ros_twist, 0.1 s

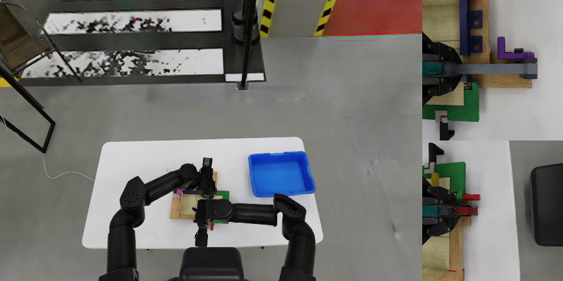R 327 26 73, 10 0 -100, 6 100 0, 14. L 451 19 62, 1 -1 -100, -6 -100 1, 18. Camera 55 -30 1339, 49 2 -87, 1 -100 -2

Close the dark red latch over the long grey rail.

right_twist: {linear: {x: 0.013, y: -0.001, z: -0.006}, angular: {x: 0.00, y: -0.14, z: -0.01}}
right_gripper: {position: 0.008}
left_twist: {linear: {x: 0.000, y: 0.000, z: 0.000}, angular: {x: 0.00, y: 0.00, z: 0.00}}
left_gripper: {position: 0.000}
